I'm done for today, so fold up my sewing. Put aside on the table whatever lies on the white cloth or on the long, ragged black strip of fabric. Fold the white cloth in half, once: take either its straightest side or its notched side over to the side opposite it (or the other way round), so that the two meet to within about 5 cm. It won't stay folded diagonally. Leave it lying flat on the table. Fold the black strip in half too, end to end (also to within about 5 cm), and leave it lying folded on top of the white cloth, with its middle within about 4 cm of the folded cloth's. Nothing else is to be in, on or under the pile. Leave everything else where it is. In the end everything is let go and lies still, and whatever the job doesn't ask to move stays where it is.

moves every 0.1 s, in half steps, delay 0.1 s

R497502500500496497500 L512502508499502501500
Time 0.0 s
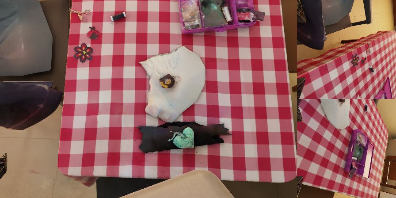C577 R613691277463556574589500545093e586676165 L392696259526560576595499468092e434675154

R494502503499492496500 L526502514499506501500
R487506504499484493500 L558506528494512503500
R481508506499478487500e542472483 L581510540491516505500e468482489
R474514508499468482500e556464484 L609510552491522508500e451480497
R467518506498460477500 L621514551488524508500
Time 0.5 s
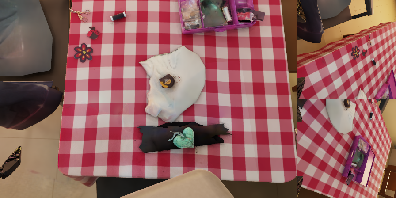C577 R611692279459557571584494554093e591673165 L401697265529563572593500463092e431674153

R464520509495458477500 L630512557488526505500
R463518510497454476500 L628510561490526507500
R463518513498454474500 L627510560491528508494
R464520511498456474500 L630510557490528507494
R463518510498454474500 L627512557488528508493
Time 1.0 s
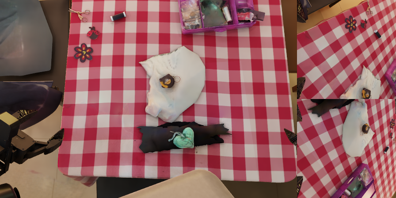C577 R602695281449569552553478582093e606666168 L430702279537573558584501446092e414673166

R464516511498454474500 L627512557490530510500
R464516514498454474500 L624518554490528510500
R463516513498454474500e563456556 L623522552494530505500
R479510506498472486500e541466533 L575512531491514505500
R480512505498472486500 L574514529488506511500e623556582
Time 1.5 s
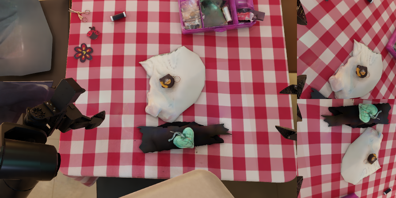C577 R593699285450582530509471595093e621658180 L461706293543580542569501427085e406675203

R470516509499462479500 L599524542485506516500e660560605
R466514513500454473500 L660538545481514521493e685550634
R466516513500454473500 L702544550479522525493e693528651
R467514512498456474500 L729548552481528529492e695504660
R467514512498458477500e537426586 L732548552482532530495e691480650
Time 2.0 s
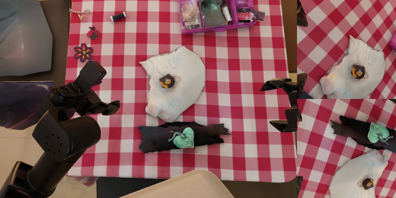C577 R586702287460591514471473592093e631649195 L472712302541584535567499426080e423682217

R476512512499464479500 L689538545486528526495e657464610
R483510505498472483500 L623530535491518517500
R489506502499482490500 L564522525494508508500
R494504503499488493500 L543512514496504504500
R496502501500494497500 L517504509
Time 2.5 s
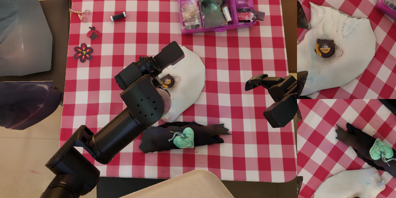C577 R579705289473596503442481579093e637633212 L512722312530594518553499415074e457676240

L504498504
hold
hold
hold
R490504495499504499500 L501506501
R479508489499508499500 L503512503
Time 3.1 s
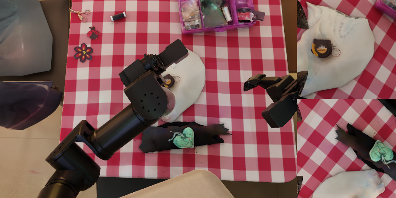C577 R579705290474597503441482579093e637633214 L513722313529594518552500415074e458674243

R449518471494518500500 L508524506500502500500
R429526459490526498500 L512534508500504500500
R403532443487528501500 L512542510
R389534442487534501500 L514548515500504500500
R381534436487534501500 L512538513
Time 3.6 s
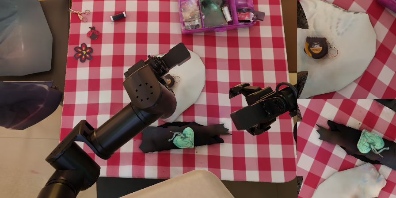C577 R565712282478598502462490592093e633643215 L516731314530594517550500414074e458674243

R378532436489534502500 L507530510
R390530441489530502500 L507526507
R400528446489524502500 L507524507
R431520464492514500500e454524559 L504518507
R456514476494506500500e475500553 L503512506
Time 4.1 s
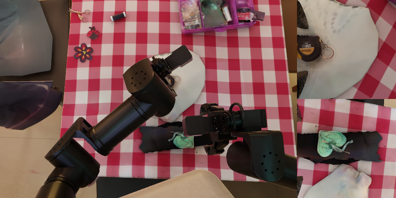C577 R541719269479598500492499600093e616665224 L518739316530594517550500413074e457672245

R483504494 L503506503500502500460
R493502496 L501500501500502500460
L500502500500500500460
L497504500500500500460
L497502500500500500460
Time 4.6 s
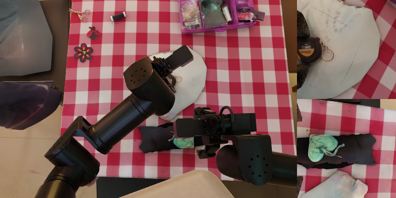C577 R537720267479598499494500600093e614665230 L519740317530594517549500413047e457672245

L497502500500500500460
L497502500500500500460
hold
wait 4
R497516500503500500500 L492488500
R496530498506500500500 L486476500
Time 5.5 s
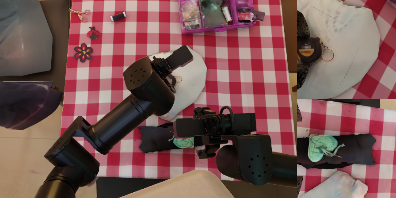C577 R537720267479598499494500600093e614665230 L519740317531594517549500413048e457672245

R493558493511500500500 L466456502
R492580494518500502500 L452440501
R492576486511500500500 L411458504
R495560488506502500500 L387482502
R493542498 L369498497
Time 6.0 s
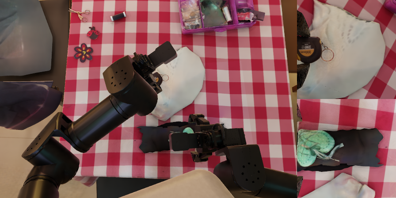C577 R534736267478597511494487599093e613671218 L503732316530594516549499413048e442671246

R496534498 L371500497
R498516504500500500460 L371504497
R501504501500500500460 L371506494
R501498504500500500460 L391518495
R501498501500500500460 L412530497
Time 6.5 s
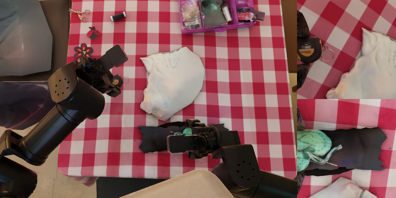C577 R534742267478597512494486599069e611672215 L469734314530594517549500413048e419671235

R501498501500500500460 L448542497
R501498501500500500460 L469546499
R501498501500500500460 L493538498
R501500501 L503528500
Re497504491 L508512503500500500517
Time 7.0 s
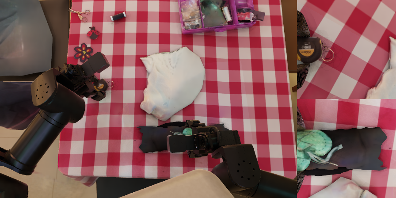C577 R534742267478597512494487599066e611672215 L458745313529594517549500413048e414672228

L508502503500500500517
L510496505501500499514
L508496503501500499506
L508496503
L508494503
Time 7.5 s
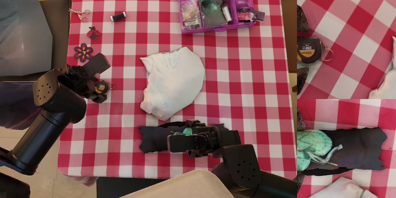C577 R534742267478597512494487599066e611673214 L458746313529594516550500413063e414673228

L506496503
L503498503
hold
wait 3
R503486503 L500496500
R505474506 L499492499
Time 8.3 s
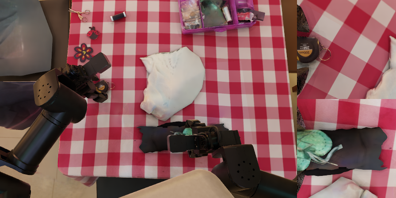C577 R534741267478597511494487599066e612672214 L459745314529594517550500413063e415673228

R518456516 L494480497
R528444521 L489472494
R539456530503488497490 L485462495
R541474533502472496490 L482454492
R572490551500456492490 L479442492503506497500
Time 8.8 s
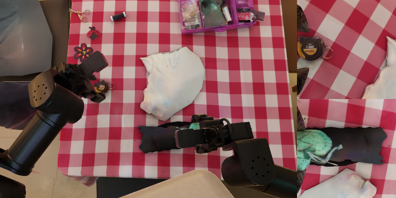C577 R539732270478597509486488598066e617666218 L457739312530594516550500413063e411671228

R598498570502444487490 L475436491503510494500
R619500586503442486490 L472436488505514490509
R617500585502440487490 L471436486506518486509
R617500585502442487490 L468436486505518487512
R576498555502468490490e498490521 L475462493503508494508
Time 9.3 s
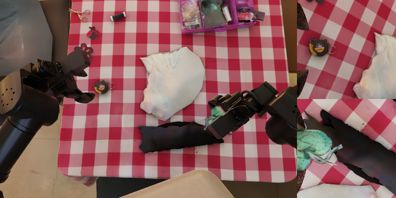C577 R559732284483599499439490579066e628650224 L453724310539591516539499408069e402666223

R576502552502466490490e488502528 L479462492504510493500
R579508555497442491490 L484456485503516489505
R602506574499442487490 L471450492503512492500
R571506559500456492490 L478462494502510493505
R549506541502472493490 L482472495503508494500
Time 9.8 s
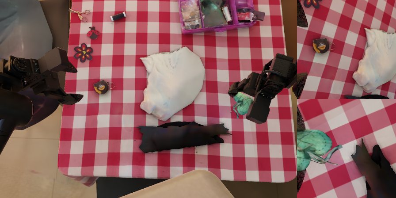C577 R583734299495600493407498538066e623649236 L447711308549586513527500404079e395661219

R538522532500486497490 L487482495
R541534533 L492490494500502497500
R533542521 L497496494
R521544513 L497500497
R507538504
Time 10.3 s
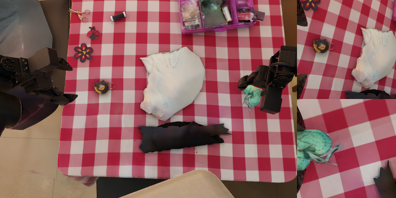C577 R593740307498600493404500529066e617650245 L445707307552585513524501403082e393659217

R501528501
R500514500500500500520
R499504499500500500520
R499500499500498500517
R500500500500498500508
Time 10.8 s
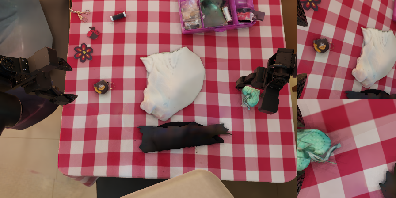C577 R594746308498600493404500529077e614651247 L445707307552585513524500403082e393659217

hold
hold
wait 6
R500486500
R500472500
R500442503
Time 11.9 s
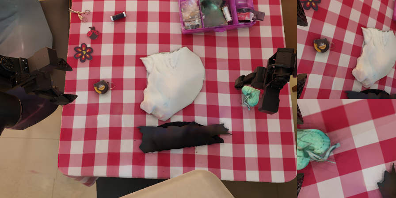C577 R593745307498600493404500528085e615651247 L445707307552585513524500403082e393659217

R498416504
R485428511
R475450515506498500500
R444470519517494503483
R427480527528492504483
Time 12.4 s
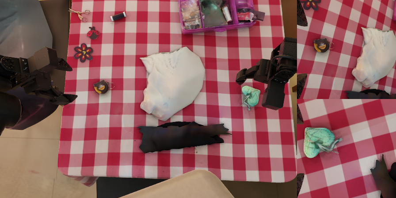C577 R589730309498600496404499528084e618648245 L445707307552585513524500403082e393659217

R399494529531486504468
R383500533532486505476
R380502530529486508471e471550489
R394502525527488505480e468550492
R424502519518494505483
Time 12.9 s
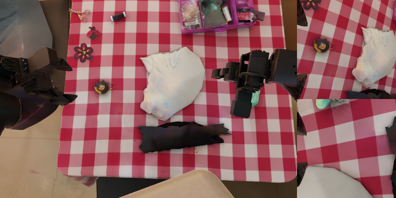C577 R563729318493597523402490516044e617654241 L445707307552585513524500403082e393659217

R450500508511494503491
R483500505506498500495
R493500498
hold
hold
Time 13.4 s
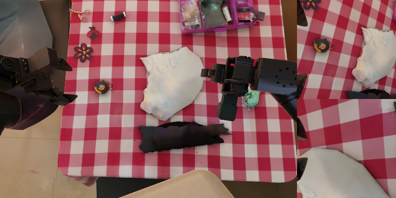C577 R555729321491595530402487512032e613658241 L445707307552585513524500403082e393659217

R497512503
R494524505
R491546511
R490560515499502501500
R492552512
R495536510
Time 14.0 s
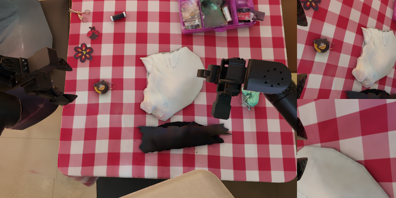C577 R553739323491595530402486513032e610661242 L445707307552585513524500403082e393659217

R498526510
R498524507
R498512504500500500469
R499504501500500500469
R503502500500500500479
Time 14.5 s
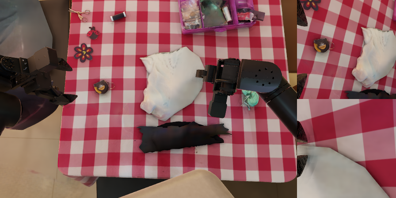C577 R552744325490595530402486513016e607663243 L445707307552585513524500403082e393659217

R504502499499500499492
R504502499499500499492
R504502499501500499492
hold
hold
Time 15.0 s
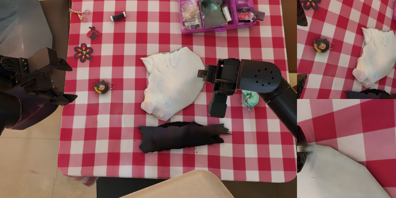C577 R552744325491595531402486513010e607663243 L445707307552585513524500403082e393659217

hold
hold
R499488499500500494492
R496476498502500490492
R476448503508498485492
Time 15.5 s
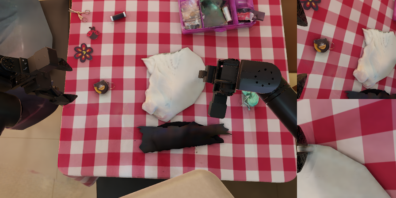C577 R553743324494595530401490513010e606663244 L445707307552585513524500403082e393659217

R463426504512496481492
R442420505513494482492
R435424503511492482492
R422434501509490486492
R416442504509488489492
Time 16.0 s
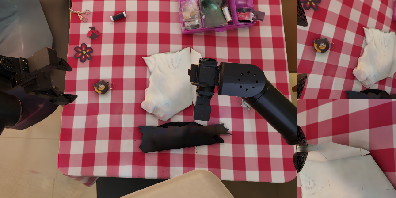C577 R545728324510592537401507510010e601664247 L445707307552585513524500403082e393659217

R411456501507488490492
R407464502507488490492
R405482501503488489492
R405492501500488489492
R408504501499488490492e428474543
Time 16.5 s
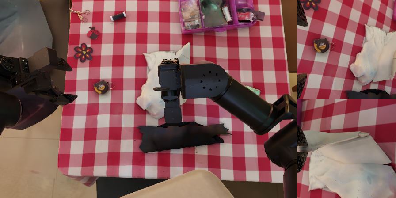C577 R522719324517589543402519499010e582664257 L445707307552585513524500403082e393659217

R411512501499488490492e429468541
R418524503498488489492
R416536501495490491492
R428546499493492490492
R436550499493494490492e412466514
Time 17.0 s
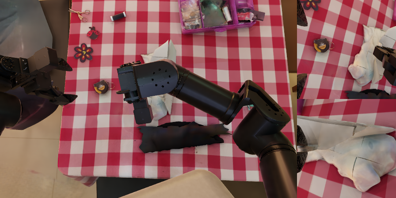C577 R500726323520589541404527489010e562658264 L445707307552585513524500403082e393659217

R458538501496496493492e441444528
R477520508499498493492
R495504513503498494518
R501496513504498493518
R497498506500500497514
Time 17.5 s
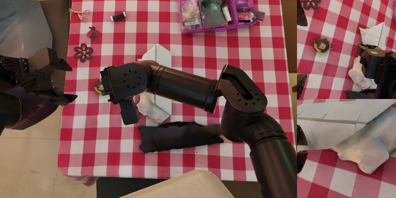C577 R493734323522590538406530485011e551648270 L445707307552585513524500403082e393659217

R493498504500500497506
R494498503
R494500500
R496500501
R496500501
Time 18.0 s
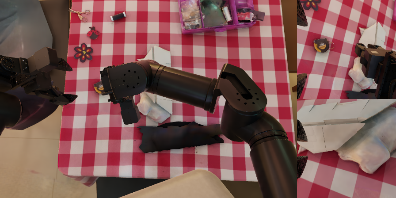C577 R493734323522589539406530485025e551647270 L445707307552585513524500403082e393659217

hold
hold
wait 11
R500488497499498501500
R503476494498498504500
R509446492497496508500
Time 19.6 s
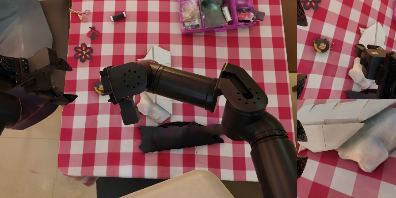C577 R492733323522590538406530484025e551647270 L445707307552585513524500403082e393659217

R512424486494492511500
R531428477494490514500
R552442468492488515500
R585472456491488517500
R601492450489488518500e648492471
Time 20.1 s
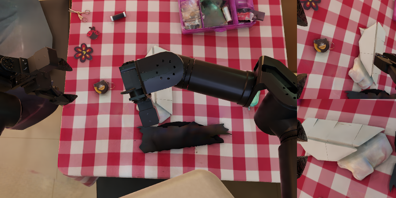C577 R499719317510594534405519475025e570644273 L445707307552585513524500403082e393659217

R611506443488488517500e644490456
R610506444491488517500
R610508444492488515500
R612506445491488514500
R612506445490488515500
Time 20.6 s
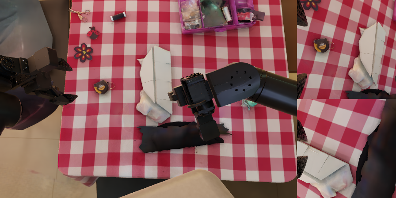C577 R528720301489596524408499462025e609640258 L445707307552585513524500403082e393659217

R612506447492490515500
R612506447492490515500e583466404
R612506445491490514500e570462405
R614510449490490515500
R614514446490488515500
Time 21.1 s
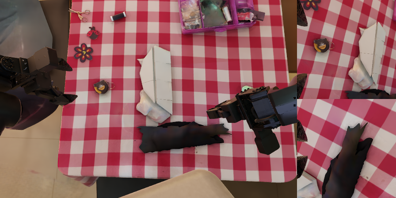C577 R556722286471595513414480452025e631630236 L445707307552585513524500403082e393659217

R599528454491490511507
R581540458493492507507
R551536469494496505508
R535526476494498503505
R515512489
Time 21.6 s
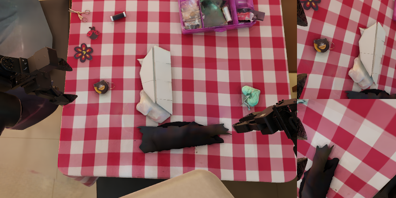C577 R574728277461592504421469447033e638622222 L445707307552585513524500403082e393659217

R510506496
R504502499
hold
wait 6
R494510500
R487522501
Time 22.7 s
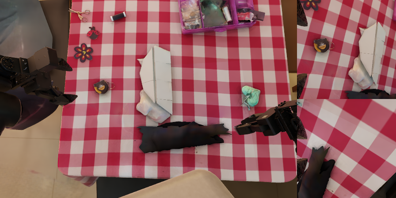C577 R576730276461592503421468447034e638623222 L445707307552585513524500403082e393659217

R476540501501500499500
R470554500
R473548495
R483536497
R487526501
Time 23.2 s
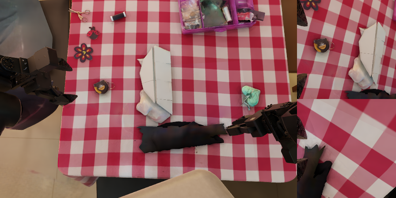C577 R571740276462592504421470447034e636628226 L445707307552585513524500403082e393659217

R489522500
R492512500500500500466
R497504500499500499466
R497500500500500500476
R497500503500500500493
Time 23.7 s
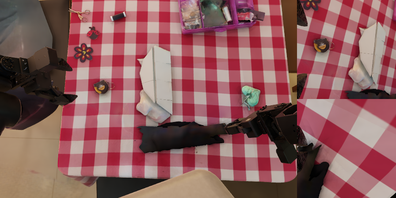C577 R570743276462593504421470447009e635631227 L445707307552585513524500403082e393659217

R497500503500500500493
R499500501500500500493
hold
hold
hold
hold
R499500501500500500507
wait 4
R499498501500500500514
